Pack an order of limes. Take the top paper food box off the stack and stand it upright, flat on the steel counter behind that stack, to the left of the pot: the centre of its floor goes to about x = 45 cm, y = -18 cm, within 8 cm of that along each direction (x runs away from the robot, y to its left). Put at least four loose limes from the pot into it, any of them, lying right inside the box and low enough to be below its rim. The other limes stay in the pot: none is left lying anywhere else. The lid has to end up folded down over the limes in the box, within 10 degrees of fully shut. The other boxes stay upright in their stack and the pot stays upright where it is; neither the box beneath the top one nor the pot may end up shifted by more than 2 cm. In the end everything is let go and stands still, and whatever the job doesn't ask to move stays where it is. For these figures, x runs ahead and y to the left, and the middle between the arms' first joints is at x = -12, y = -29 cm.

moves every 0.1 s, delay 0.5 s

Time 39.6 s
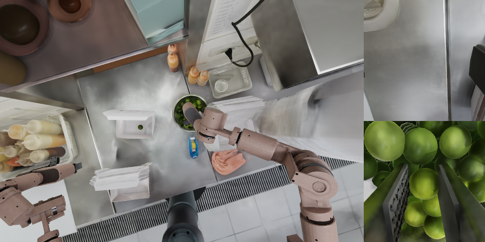C588 R515727272492593535440468573021e583620226 L380708208499600499598501518081e360677170

R500443465513465477490e482444471
R502473485507485489490e491473485
R500493497502497498490
hold
hold
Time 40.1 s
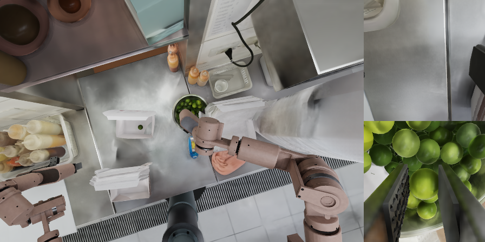C588 R513712262496591542412476542021e581611222 L380708208499600499598501518081e360677170

hold
R492503501500498501490e498504502
R470511500498493503490e492516506
R442522498497487507490e483532510
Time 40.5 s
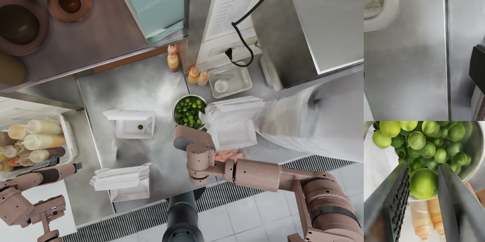C588 R513705257498588547406483528021e576602217 L380708208499600499598501518081e360677170

R419531494496483510490e476547512
R408537491496480512490e471559510
R404540488496480513490e469566505
R410542487497482513490e469570499
R421543485498485512490e470569493
R437543486499488510490e474563488
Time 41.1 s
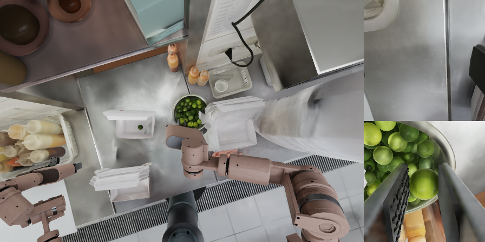C588 R493712258484589543404476513021e571613219 L380708208499600499598501518081e360677170

R452540487500491508490e479553485
R468533489500495506490e484540486
R482521492499497503490e491525490
R493509495e496510496
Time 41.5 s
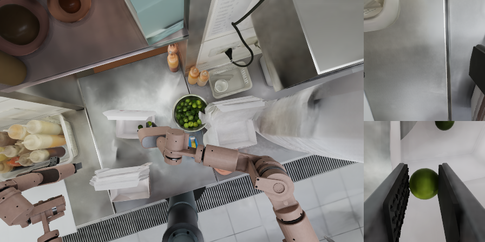C588 R460726255460585534408461490021e561635220 L380708208499600499598501518081e360677170

R498503498
hold
hold
hold
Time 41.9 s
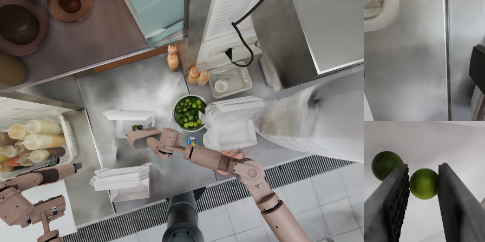C588 R442741251447580528415452478021e553654216 L380708208499600499598501518081e360677170

hold
R500500500500500500514
R500500500500500500509
hold
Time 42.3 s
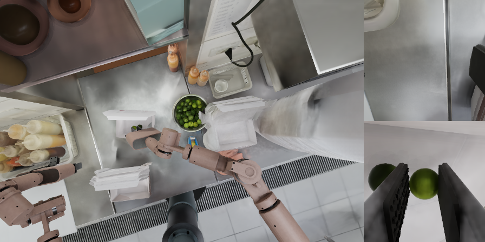C588 R441741251447580528415452478021e552656215 L380708208499600499598501518081e360677170

hold
hold
hold
hold
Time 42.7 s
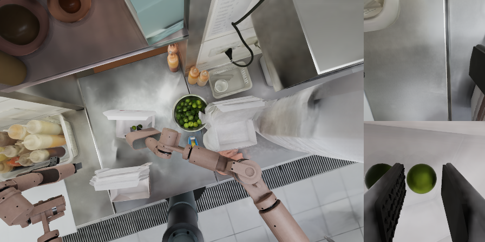C588 R441740250447580528416451478029e552656215 L380708208499600499598501518081e360677170

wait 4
R503496501500501499500e501495502
R513487503499504497500e504482506
R528475506497508494500e508465510
R544464509497511490500e511449511
R562457513498516487500e514436508
R578452513499520484500e517428503
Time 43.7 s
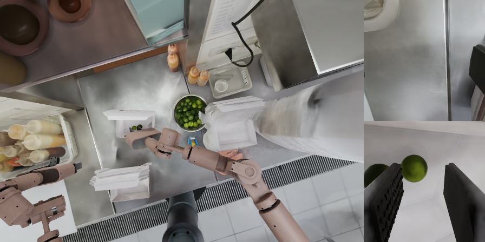C588 R441740250447580528415451479030e552655215 L380708208499600499598501518081e360677170

R592447513501523482500e519424496
R600444511503526482500e521425490
R600444508505526483500e521431484
R591448504506524486500e519441481
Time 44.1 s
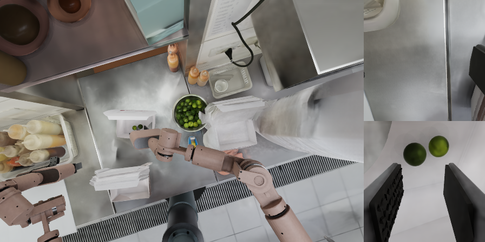C588 R458728252463588531407462497030e556637217 L380708208499600499598501518081e360677170

R573457501506520489500e516455483
R545472500504512494500e510473488
R517488500501504498500e505489495
R504496501
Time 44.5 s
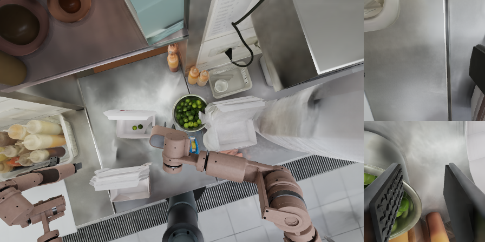C588 R498708255500592539406486532030e563610215 L380708208499600499598501518081e360677170

R500499500
hold
hold
R497508506500503504500e503507506
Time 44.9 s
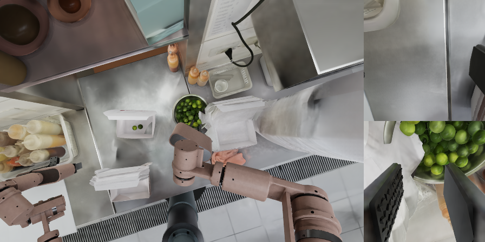C588 R518696255516589543413493549030e568596210 L380708208499600499598501518081e360677170

R491527522500512514500e513524520
R489549540499521523500e525544532
R496563548497526526500e532556536
R506563544497525523500e533556530
R510546529498517515500e525540518
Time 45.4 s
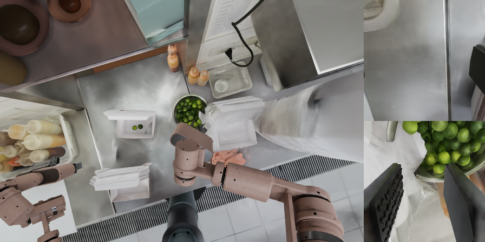C588 R518697255516590542414492550030e570599213 L380708208499600499598501518081e360677170

R506522511499507506500e511518507
R502506502
hold
hold
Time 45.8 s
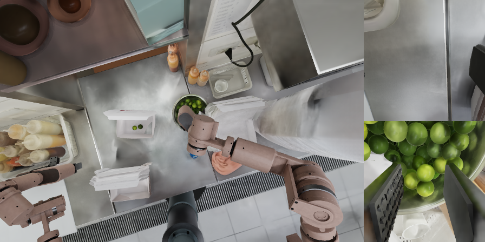C588 R515715271500592539439470573030e577612221 L380708208499600499598501518081e360677170

hold
R498503502e498503500
R497509506e495508501
R497510507e495510501
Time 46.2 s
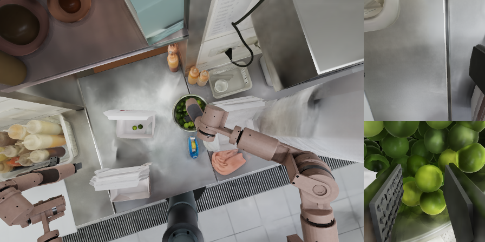C588 R518724276496593537450466580030e583621226 L380708208499600499598501518081e360677170

R498506503e497506501
R500502500
hold
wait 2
R499500500500500500481
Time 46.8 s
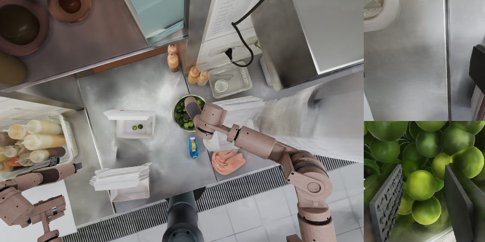C588 R517726278496593538451465580030e582623226 L380708208499600499598501518081e360677170

R500500500500500500481
R500500500500500500490
R500500500500500500491
R500500500500500500491
R499495498
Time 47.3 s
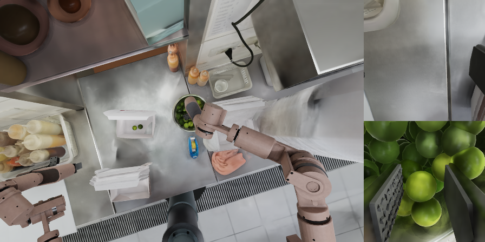C588 R517727278496593538451465580026e582623226 L380708208499600499598501518081e360677170

R498489496
R498489495
R499494498
hold
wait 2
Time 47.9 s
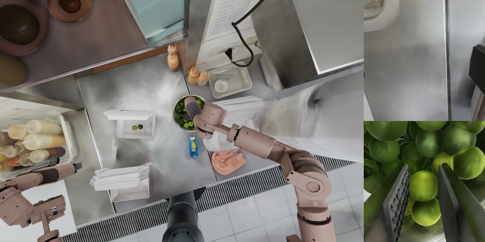C588 R517725278496592538450465579021e582623226 L380708208499600499598501518081e360677170

R497495499502497499490e498496499
R489484497508490496490e493486495
R480471493515480493490e487473489
R472460487521472490490e483462483
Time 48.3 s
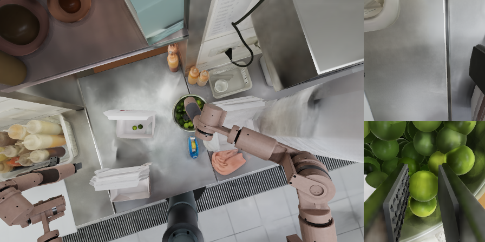C588 R517724278496592538450465579021e581620225 L380708208499600499598501518081e360677170

R469453481525467488490e480456477
R470454475525464486490e479454472
R474460470524465486490e480456469
R481469469521469487490e482463470
R488479472515475488490e486472474
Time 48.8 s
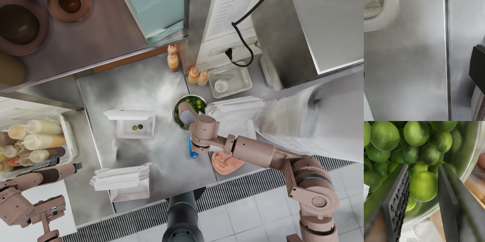C588 R510715275493586550434459563020e578614222 L380708208499600499598501518081e360677170

R494488482509485492490e492483483
R498494493504494497490e497493493
R499498498
hold
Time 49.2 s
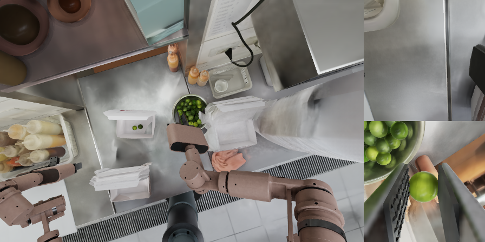C588 R498698263475566571407463502020e570596211 L380708208499600499598501518081e360677170

hold
hold
R495502499499499501490e500503502
R481506496497498502490e498511508
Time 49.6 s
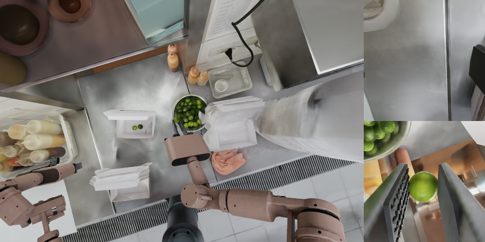C588 R497695258470562572406470487020e567591206 L380708208499600499598501518081e360677170

R463510492495496503490e495523514
R447516487493494505490e492535520
R438519486490494506490e491546523
R435521488488495507490e490554523
R437522492487496509490e490561520
R444526498486498508490e490566517
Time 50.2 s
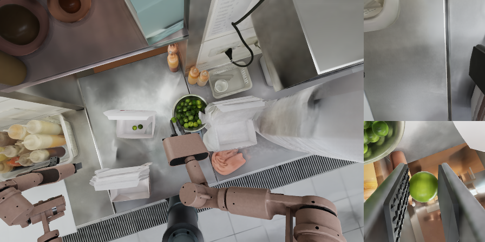C588 R490696257467564569406468485020e566596209 L380708208499600499598501518081e360677170

R455532505485501507490e490569511
R469540510485503506490e492569506
R481549512485504504490e494566500
R493555512485505502490e494561496
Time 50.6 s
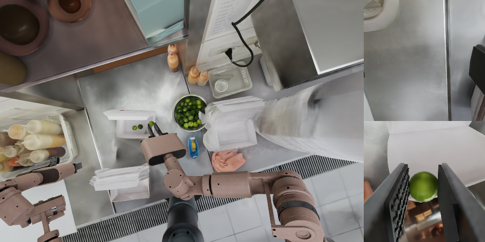C588 R463703253455569556411457482020e563615217 L380708208499600499598501518081e360677170

R502557509486505501490e496553493
R506553504488505500490e497544492
R508544501490504499490e497533492
R506528499494502499490e499519495
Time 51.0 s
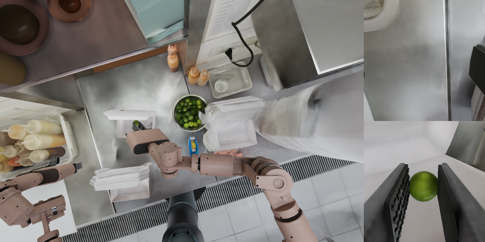C588 R449718257450575543415448491020e560641220 L380708208499600499598501518081e360677170

R502512499e500508498
R500503500
hold
hold
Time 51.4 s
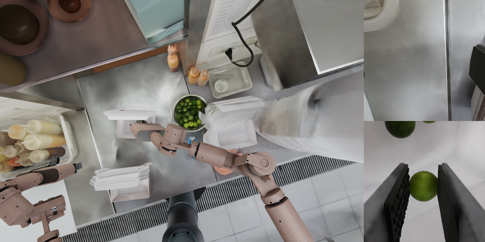C588 R451738260452581533415448505020e558658218 L380708208499600499598501518081e360677170

hold
R500500500500500500514
R500500499500500500509
hold
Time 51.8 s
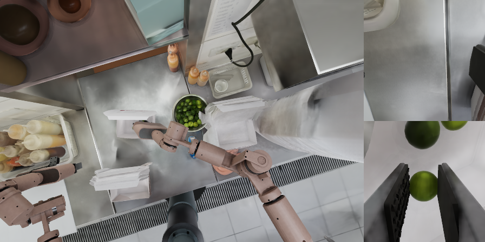C588 R451741260453582532415448507020e558662217 L380708208499600499598501518081e360677170

hold
hold
hold
hold
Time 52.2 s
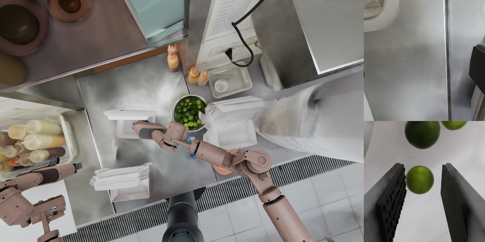C588 R451741260453582532415448507028e558662217 L380708208499600499598501518081e360677170

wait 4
R502495500501499499500e502495502
R507480498503495496500e504479507
R518464496506490491500e508457512
R534454496508488485500e511437513
R555453497509488479500e514424509
R574455499509490475500e517417503
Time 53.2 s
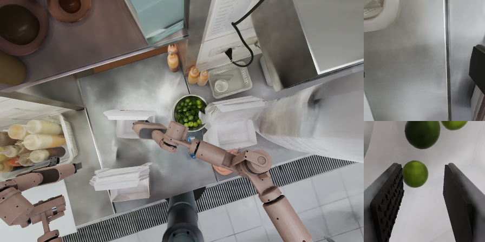C588 R451741260453582532415448506030e558660217 L380708208499600499598501518081e360677170

R589459503508494474500e519418495
R592461505507498475500e519426489
R580467505505501479500e515442486
R552478504503502487500e509464489
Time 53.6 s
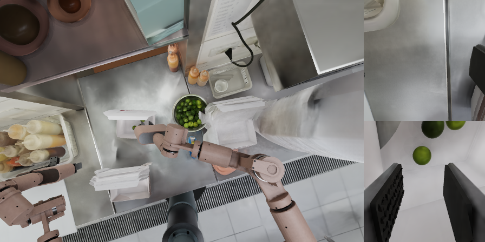C588 R461727256462587532408463491030e561643221 L380708208499600499598501518081e360677170

R521490503501501495500e505485495
R504496501
hold
hold
